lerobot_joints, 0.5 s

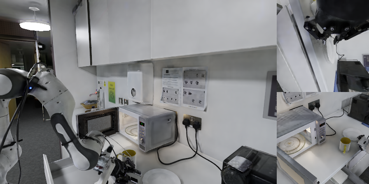R joints -40 2 5 -146 -154 148 75, 444 -354 42, 56 -69 -46, 29 -35 89, 38. Camera -100 -763 561, 80 59 -13, 59 -81 0
{"j1.pos": -39.9, "j2.pos": 2.1, "j3.pos": 4.6, "j4.pos": -145.7, "j5.pos": -153.9, "j6.pos": 147.8, "j7.pos": 75.0, "grip.pos": 43}

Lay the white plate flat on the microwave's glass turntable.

{"j1.pos": -40.1, "j2.pos": 6.8, "j3.pos": 4.3, "j4.pos": -142.5, "j5.pos": -155.3, "j6.pos": 146.8, "j7.pos": 76.1, "grip.pos": 44}
